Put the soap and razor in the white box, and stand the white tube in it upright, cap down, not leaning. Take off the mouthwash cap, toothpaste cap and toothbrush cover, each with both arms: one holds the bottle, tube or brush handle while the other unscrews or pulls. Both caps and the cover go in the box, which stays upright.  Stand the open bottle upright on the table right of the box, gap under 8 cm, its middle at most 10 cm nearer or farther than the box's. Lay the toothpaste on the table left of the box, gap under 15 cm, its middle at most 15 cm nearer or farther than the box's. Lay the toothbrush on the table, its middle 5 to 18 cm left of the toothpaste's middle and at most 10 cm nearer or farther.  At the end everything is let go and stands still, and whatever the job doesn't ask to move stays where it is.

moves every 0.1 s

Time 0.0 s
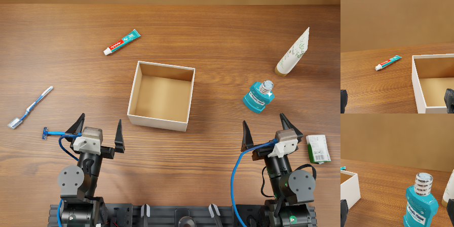C572 R560682306482504598598494518097 L452685306513509599599504486098

R509499500494503497487 L488501500495495494460
R519498501487505495487 L477503500490489488460
R529493501482507492493 L463506500483482479460
R532484500481506491500 L458502500482479473477
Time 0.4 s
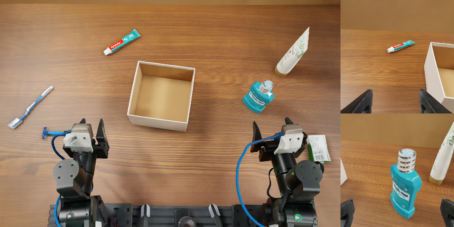C572 R568688306493528596599493510085 L442692306499526597600492503042

R534489499477504490500 L454504501480475470489
R537493500475503489500 L454508502480475469500
R540495500474502489500 L452508504480473470500
R542496500473501489500 L449509505480472472500
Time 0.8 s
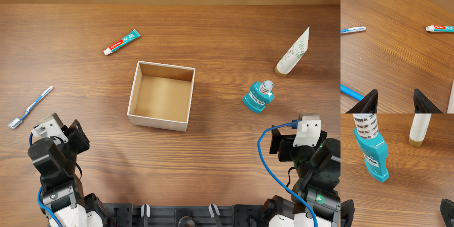C572 R582692303504563578599490503085 L425700305482557580586470541037

R545499497472501490500 L452507507480471474500
R548501495472501491500 L454505507480469475500
R552504492471501492500 L459502507479467477500
R556504491470501493500 L461500506479465479500
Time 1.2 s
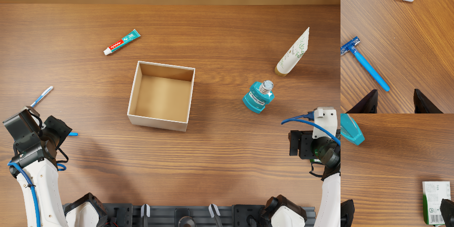C572 R595698299506588547600492504085 L414707305485585550559468574037

R557504492471500495500 L466497507478463481500
R558505492472500497500 L469497506477462482500
R551504495476500498500 L475496506478464485500
R544505497478500499500 L480496506480466488500
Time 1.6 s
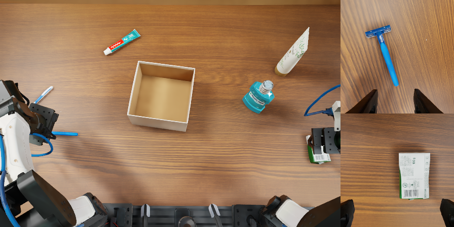C572 R610703295501599515600498504085 L409708304495599515525487596037

R531509498483499499500 L486498504485473492500
R522512498488499499500 L491501503489479495500
R514506498493500499500 L494500503494487498500
R511499500497500498500 L494498504498492501500
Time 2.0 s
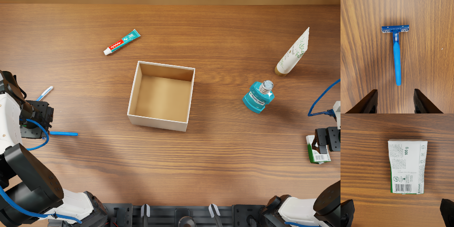C572 R614708294498600500600502505085 L407709304501600501506499600037

R511494503500500497500 L494496505500495502500
R510494504501500497500 L495495505501496502500
R510494504501500497500 L495495505501497502500
R510494504501500497500 L495495505
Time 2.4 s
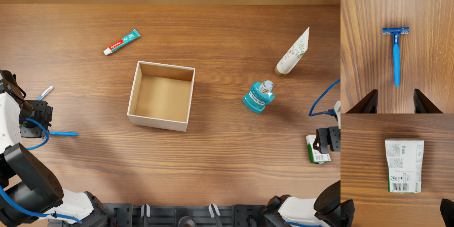C572 R615708294499600500600501505085 L407709305500600501504499600037

R507495503 L496497504
R504498502 L498499502
R502499501
hold
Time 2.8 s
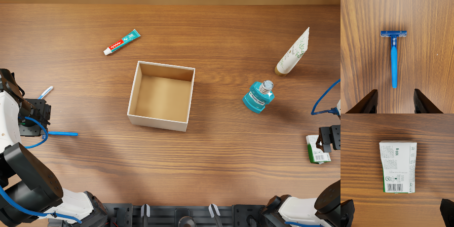C572 R616707295501600501600499505085 L406708305499600501502499600037

hold
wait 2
R497518495498500502500 L506517492497501498500
R494536490496500504500 L512535485495501497500
R491553488496499504500 L513553483495501496500
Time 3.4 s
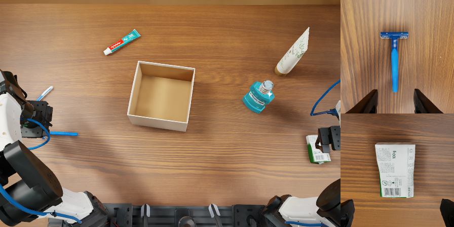C572 R617712295501600500600499505085 L406714305499600501502499600037

R488561487496499505500 L512561484495501496500
R494550495499499502500 L505550494498501498500
R499538501501500500500 L501538500501501500500
R499522501 L501522500
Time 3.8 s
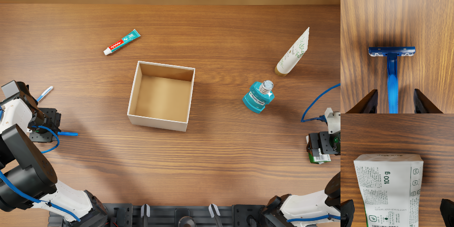C572 R618726295502600501600498506085 L406728306498600502502498600037

R494513496 L505513494
R492509494 L507508492498501498500
R493508494 L507507492
R492508494 L506507492
R492508494 L506507492
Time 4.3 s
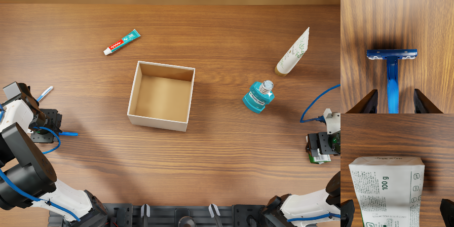C572 R618728295501600501600499506085 L406730305499600501502499600037

R494506495 L505505494
R497503498 L503503497
R498502499 L502501499
R499501500
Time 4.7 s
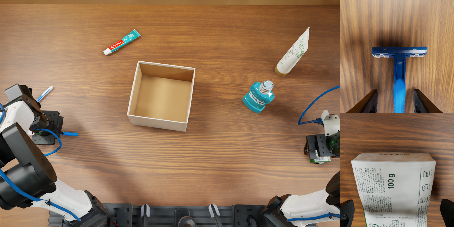C572 R617729294501600500600499506085 L407730304499600500502500600037

hold
hold
hold
R500500501500500500460 L500500500500500500463
R500500501500500500460 L500500500500500500463
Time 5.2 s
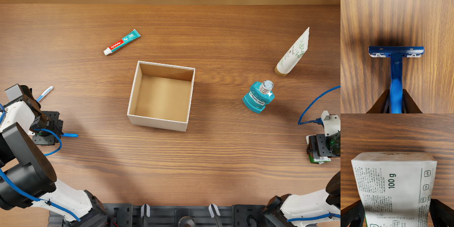C572 R617729294501600500600499506058 L407731304499600500502500600011

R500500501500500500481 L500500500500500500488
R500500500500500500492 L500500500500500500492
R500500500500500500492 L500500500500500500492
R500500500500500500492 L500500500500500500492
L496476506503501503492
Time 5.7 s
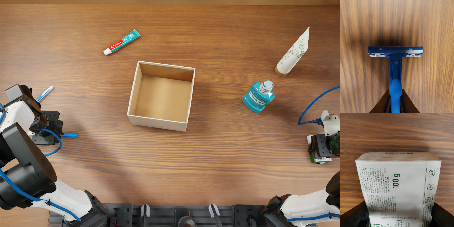C572 R617729294501600500600499506052 L407731304500600500502500600009

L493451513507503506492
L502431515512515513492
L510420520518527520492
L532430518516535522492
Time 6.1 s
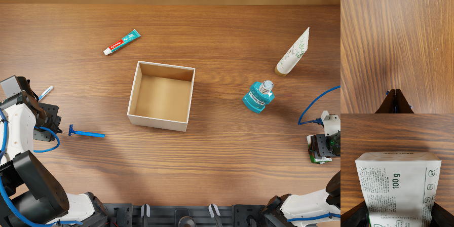C572 R617729294501600500600499506052 L411712307489599513520489597001

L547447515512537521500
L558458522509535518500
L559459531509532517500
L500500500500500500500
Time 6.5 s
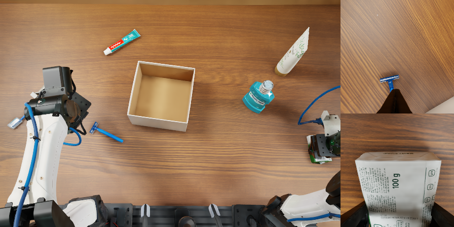C572 R617729294501600500600499506052 L430701314483594528558486581000

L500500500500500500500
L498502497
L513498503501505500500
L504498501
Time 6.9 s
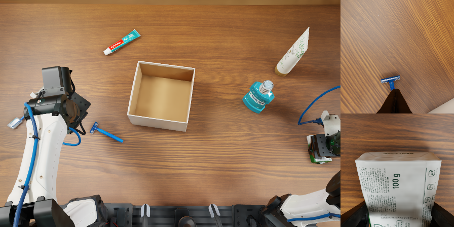C572 R617729294501600500600499506053 L429702313483595527556487582000

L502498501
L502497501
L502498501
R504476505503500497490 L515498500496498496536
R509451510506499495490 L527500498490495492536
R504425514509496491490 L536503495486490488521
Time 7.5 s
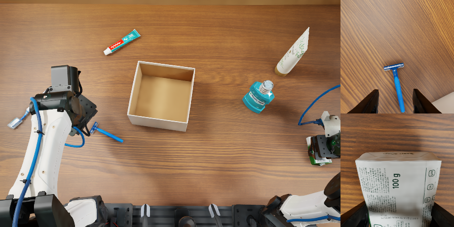C572 R616724292499600498600501506052 L435703310487598517557494582035

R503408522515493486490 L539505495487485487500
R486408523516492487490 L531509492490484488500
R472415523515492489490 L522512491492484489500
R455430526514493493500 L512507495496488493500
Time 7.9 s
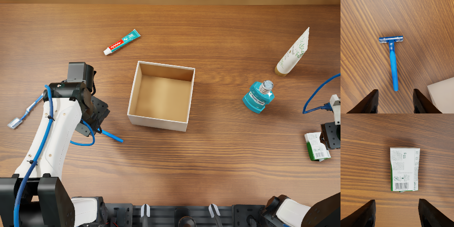C572 R609697299509599512598489515042 L444707307496600505547498588035

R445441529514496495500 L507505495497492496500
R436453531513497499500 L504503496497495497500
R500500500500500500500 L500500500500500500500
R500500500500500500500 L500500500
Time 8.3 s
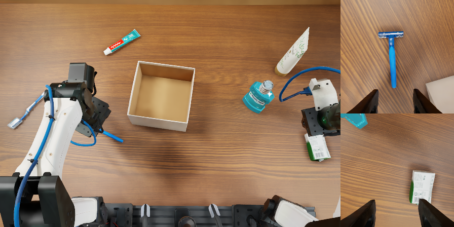C572 R596688305509598520597487521042 L445707307498600504545497589035

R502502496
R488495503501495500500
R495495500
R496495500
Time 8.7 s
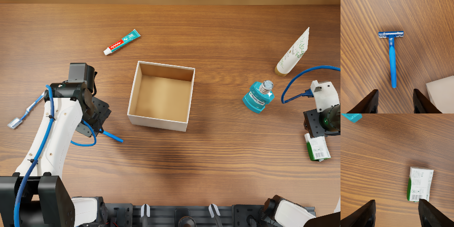C572 R596689305509598519597487523042 L445707307498600504545497589035

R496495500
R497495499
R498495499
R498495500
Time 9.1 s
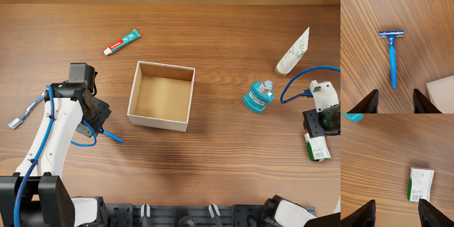C572 R595689305509598519596487523042 L445707307498600504545497589035

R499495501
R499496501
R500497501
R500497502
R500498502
